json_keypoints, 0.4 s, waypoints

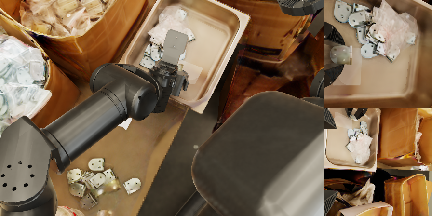R 264 -443 241, 77 30 -57, 37 -93 0, 94. L 355 -195 32, 21 -51 -83, -93 -37 0, 32. Camera 126 112 915, 20 -22 -95, -74 -67 0
{"right": {"points": [172.0, -479.4, 309.0, 242.9, -390.3, 240.4, 284.9, -496.7, 241.0]}, "left": {"points": [330.5, -133.3, 132.5, 331.2, -204.5, 32.4, 379.2, -185.4, 32.5]}}

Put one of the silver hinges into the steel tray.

{"left": {"points": [331.5, -128.8, 147.4, 324.1, -199.7, 45.5, 385.1, -176.8, 46.0]}}
